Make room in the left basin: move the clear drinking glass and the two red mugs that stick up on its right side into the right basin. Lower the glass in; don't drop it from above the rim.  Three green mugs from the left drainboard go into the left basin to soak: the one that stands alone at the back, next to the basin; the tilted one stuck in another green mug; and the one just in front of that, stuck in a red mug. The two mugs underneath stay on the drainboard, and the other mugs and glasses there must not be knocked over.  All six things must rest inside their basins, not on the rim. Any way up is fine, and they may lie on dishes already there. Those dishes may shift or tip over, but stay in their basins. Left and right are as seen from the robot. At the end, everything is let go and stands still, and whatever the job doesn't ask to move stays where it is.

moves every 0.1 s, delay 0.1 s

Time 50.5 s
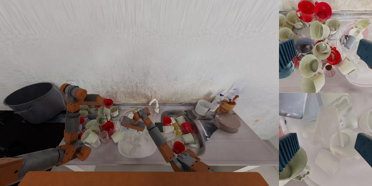C539 R482691359486595526596519481079e543633281 L420626370500587550600500499088e412633301 E500539

R499513503
R499512503e505499507
R499513503e506499508
R500513504
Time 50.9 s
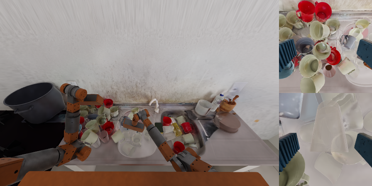C539 R482696360486595526596520480079e544632283 L420626370500587550600500499088e412633301 E500539

R499513504
R499513504
R499513504
R498513503
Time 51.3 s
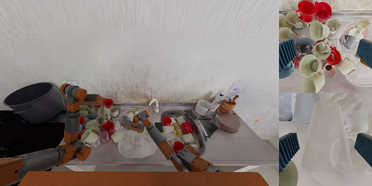C539 R482701362486595526596519480079e545632284 L420626370500587550600500499088e412633301 E500539

R498513503
R498510502
R499508502
R499504502500501500460
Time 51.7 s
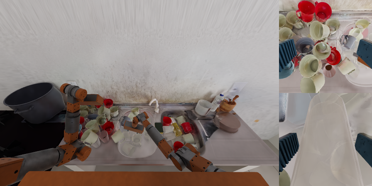C539 R481707363486595526596519480079e544630286 L420626370500587550600500499088e412633301 E500539

R500501501500501500460
R500500500500500500460
R500500500500500500460
R500500500500500500460
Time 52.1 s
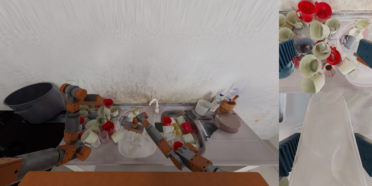C539 R481708364487596526596519480064e544629286 L420626370500587550600500499088e412633301 E500539

R500500500500500500460
R500494499
R501488499
R501486499e506503502
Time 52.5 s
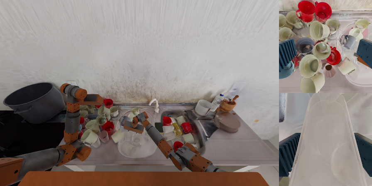C539 R481706363487596526596519479064e544630286 L420626370500587550600500499088e412633301 E500539

R501487499e507503503
R503487501
R503487500
R503487498
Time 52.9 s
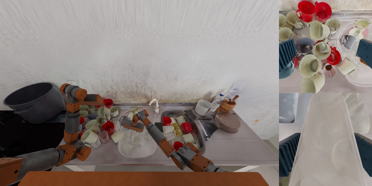C539 R481700363486595526596519480064e546631287 L420626370500587550600500499088e412633301 E500539

R504487498
R504487498
R504487497
R504487497
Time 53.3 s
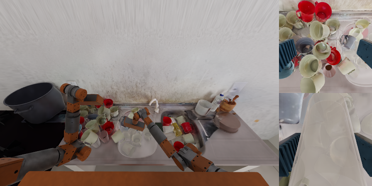C539 R483694362486595527596519479064e547632286 L420626370500587550600500499088e412633301 E500539

R504487497
R504487498
R504487498e507502503
R504488497e507502504
